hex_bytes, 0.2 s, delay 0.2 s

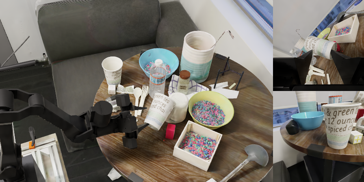R 29 856 624, 87 23 43, 16 71 -69, 52. Camera 989, 0 76 66, 100 0 0

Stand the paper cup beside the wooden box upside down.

7C18348177E6810814640
